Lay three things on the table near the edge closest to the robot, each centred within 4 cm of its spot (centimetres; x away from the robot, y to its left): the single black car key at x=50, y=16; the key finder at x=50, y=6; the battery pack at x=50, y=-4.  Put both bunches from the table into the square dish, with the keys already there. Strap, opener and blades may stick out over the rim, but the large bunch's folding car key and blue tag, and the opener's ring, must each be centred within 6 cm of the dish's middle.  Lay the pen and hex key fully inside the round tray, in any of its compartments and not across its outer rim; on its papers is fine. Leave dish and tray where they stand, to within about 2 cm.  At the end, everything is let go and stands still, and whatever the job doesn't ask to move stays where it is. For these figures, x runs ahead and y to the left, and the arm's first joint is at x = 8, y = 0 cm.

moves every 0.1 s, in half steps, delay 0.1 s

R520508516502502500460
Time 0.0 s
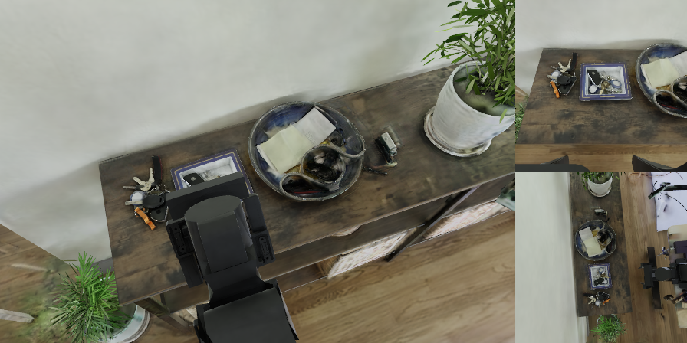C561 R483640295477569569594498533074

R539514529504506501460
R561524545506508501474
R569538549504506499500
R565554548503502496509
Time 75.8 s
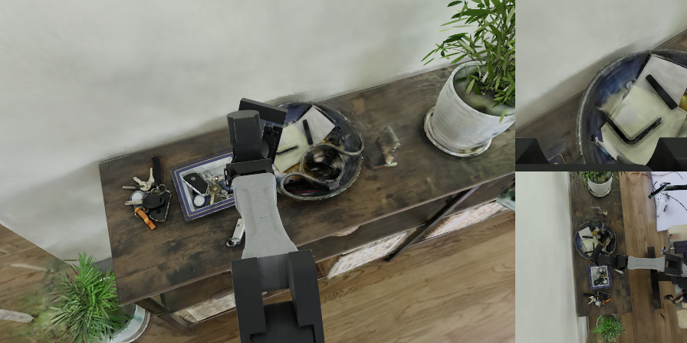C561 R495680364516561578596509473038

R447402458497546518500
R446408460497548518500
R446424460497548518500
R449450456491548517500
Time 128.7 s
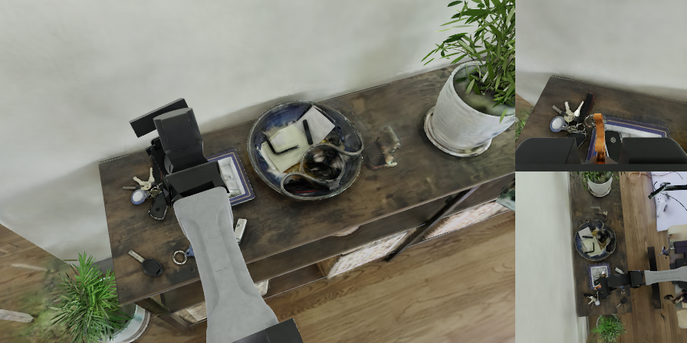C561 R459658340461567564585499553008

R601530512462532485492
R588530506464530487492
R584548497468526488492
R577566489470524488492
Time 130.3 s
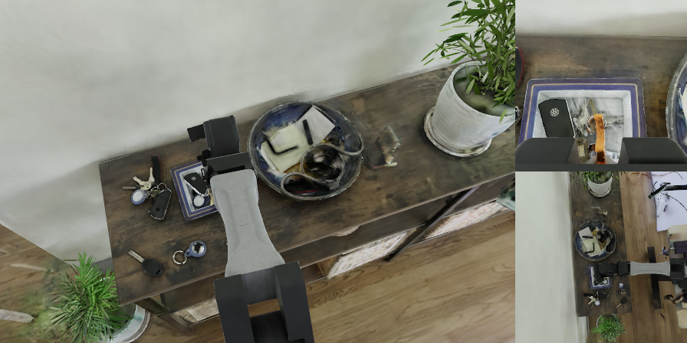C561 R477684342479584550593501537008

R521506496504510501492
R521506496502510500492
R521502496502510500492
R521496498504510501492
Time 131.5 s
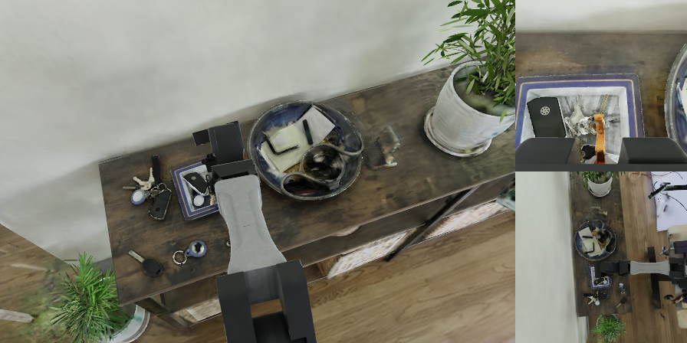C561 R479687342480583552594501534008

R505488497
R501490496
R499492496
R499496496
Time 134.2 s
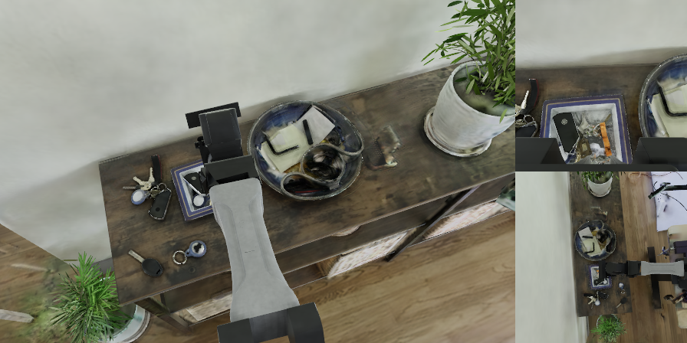C561 R476666342481574564596500528023

R433530466490530500523
R436534462488536498513
R452534471488530498500
R450536473488530498500
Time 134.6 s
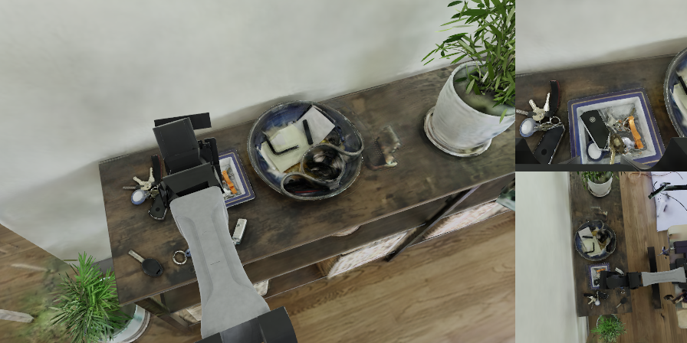C561 R464667336487575564598501518047

R447536478488534498500
R435540476488538498500
R451546481489528496500
R450552473485526493500
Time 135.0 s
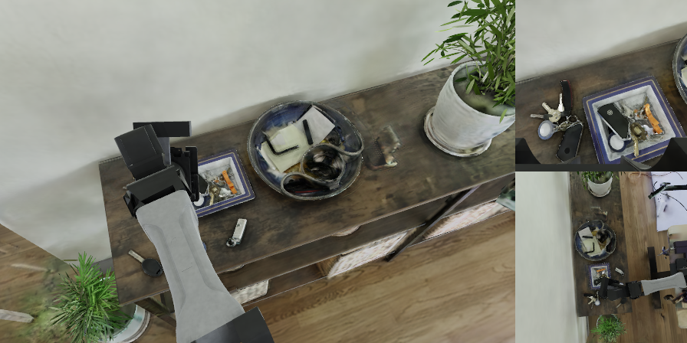C561 R454666333494576564600504505047

R461552477485526493500
R460548483487526494500
R472544485489522494500
R473544483489518494500
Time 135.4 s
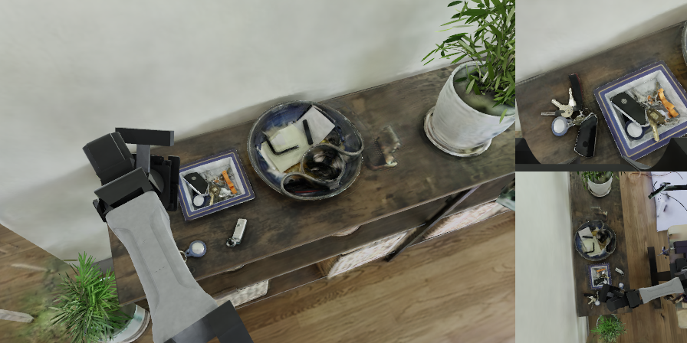C561 R447668329500579562600504494047

R477544484489516494500
R478542488491514492500
R480544488491512492500
R485542491491508492500
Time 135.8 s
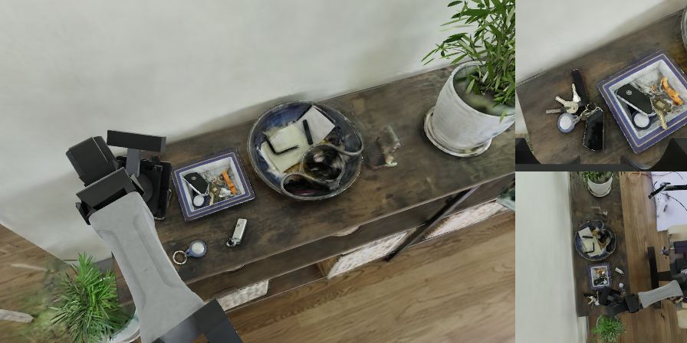C561 R443669327504580560599504488047

R487542494491508492500
R487540496491508492500
R483540495493506493500
R481542491493506493500
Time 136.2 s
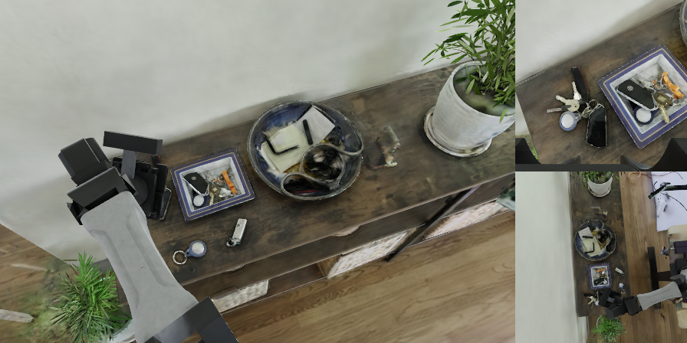C561 R441669326507580559599504484047

R484542489491504492500
R487542496493504493500
R492540499493502493500
R496540499493502493500
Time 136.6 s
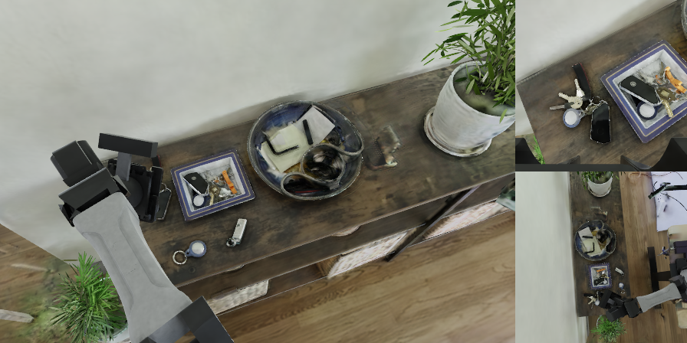C561 R439670325508581558598504482047

R496538501493500493500
R494538501495500493500
R496536499495500495500
R496526497
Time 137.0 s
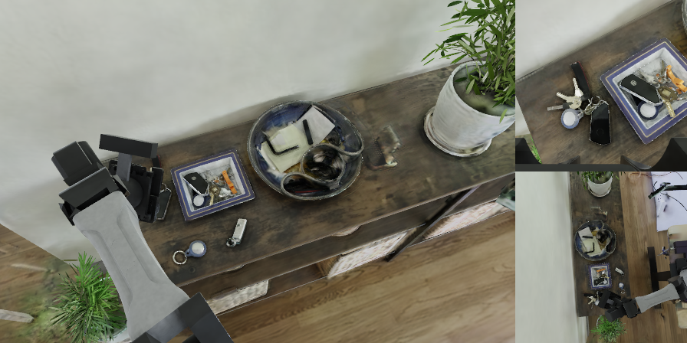C561 R439672325509582557598502481047

R498510498
hold
hold
hold
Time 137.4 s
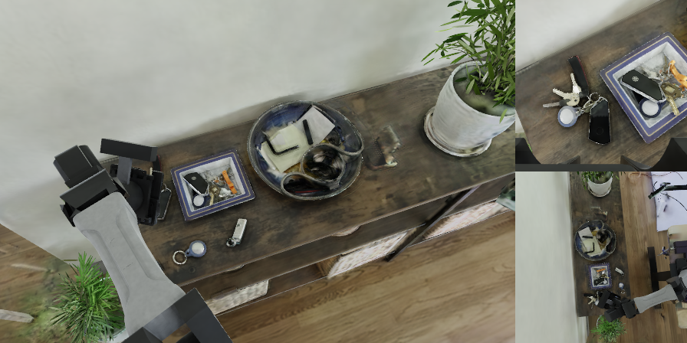C561 R439675325510582556598500481047

R502514521502500500500
R505532540504500503500
R507544554506502503500
R504546560509500506500
R507534562511500506500
R506524556511500506500
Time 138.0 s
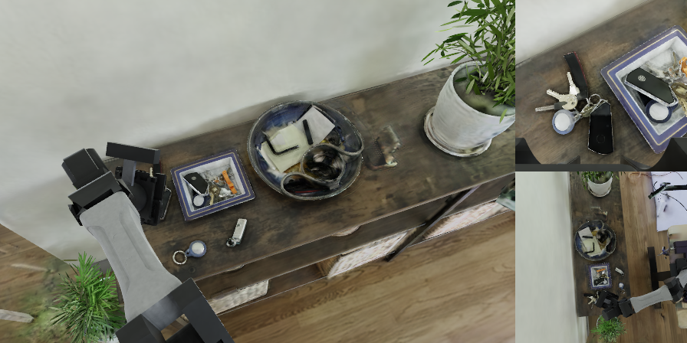C561 R439682328511583555598499481047

R504522543507500505500
R504526533
R503526527
R505520527502498502500
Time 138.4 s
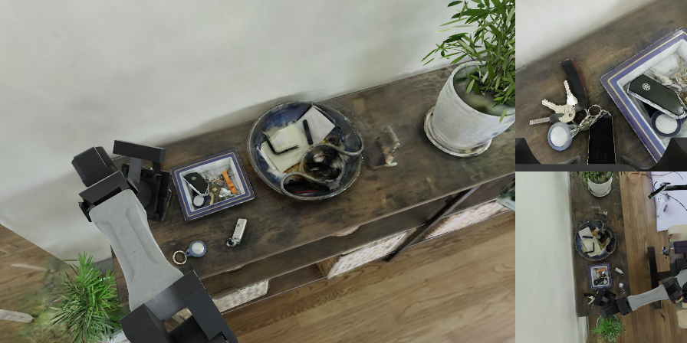C561 R439686332511582556598501480047

R506516525
R508518522
R506516521502498502500
R504510521
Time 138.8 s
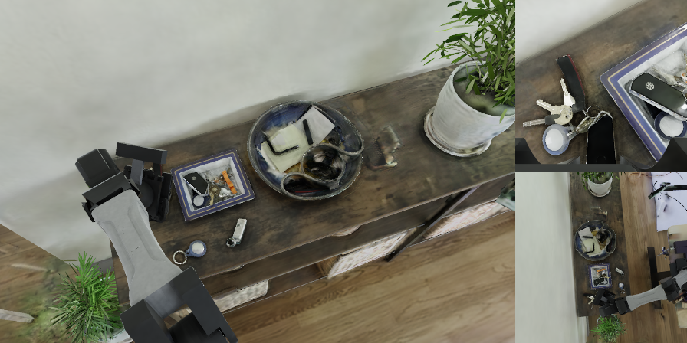C561 R439688332512582556598500480047

R504512521502498502500
R505510519
R505508519
R504502521
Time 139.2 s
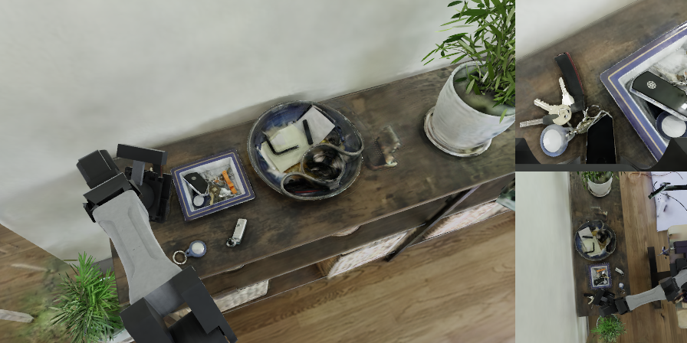C561 R440690332512583555598499480047

R504498521
R503498519
R500500514
R495500507
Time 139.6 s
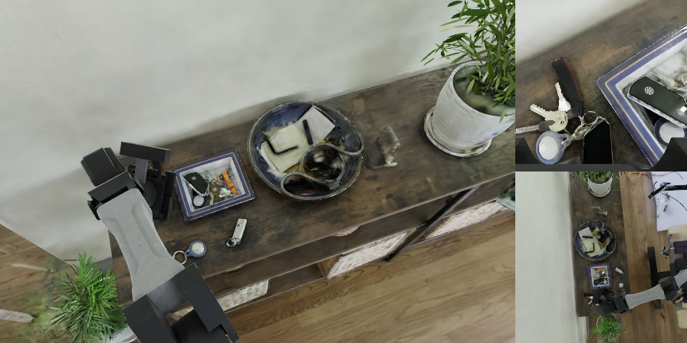C561 R441690334513582556598499479047

R491500503
R492500499
R494500497
R497500495
